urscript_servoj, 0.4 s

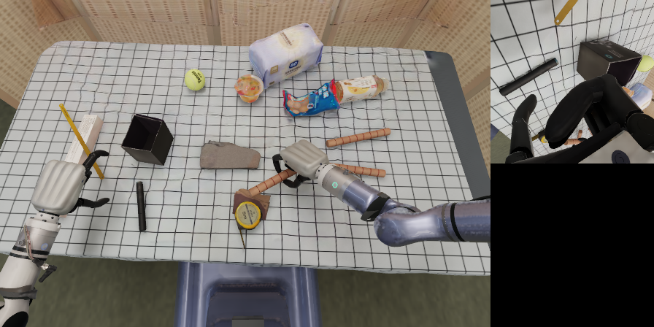R joints 51 -82 5 -95 -59 41 -9, 364 -87 76, -25 48 -84, 87 49 2, 22, tips -7 93 116, -20 114 142, -22 77 84, -37 81 73, -51 82 59. L joints -11 -79 1 -78 91 86 6, 333 350 146, 40 -46 -79, 87 -6 48, 101, tips 0 63 143, 11 156 147, 16 79 82, 31 83 70, 47 86 60. Camera 142 7 739, 36 1 -93, 1 -100 -1
servoj([0.8832, -1.4242, 0.0931, -1.6505, -1.0238, 0.7138, -0.1551]) # right
rq_move(201) # right
set_thumb([-0.007, 0.093, 0.116]) # right
set_index([-0.020, 0.114, 0.142]) # right
set_middle([-0.022, 0.077, 0.084]) # right
set_ring([-0.037, 0.081, 0.073]) # right
set_little([-0.051, 0.082, 0.059]) # right
servoj([-0.1850, -1.3774, 0.0161, -1.3592, 1.5843, 1.5096, 0.1094]) # left
rq_move(0) # left
set_thumb([0.000, 0.063, 0.143]) # left
set_index([0.011, 0.156, 0.147]) # left
set_middle([0.016, 0.079, 0.082]) # left
set_ring([0.031, 0.083, 0.070]) # left
set_little([0.047, 0.086, 0.060]) # left

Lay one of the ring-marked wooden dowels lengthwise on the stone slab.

servoj([1.0178, -1.5549, 0.1423, -1.6253, -0.6916, 0.8155, -0.3256]) # right
rq_move(255) # right
set_thumb([-0.007, 0.093, 0.117]) # right
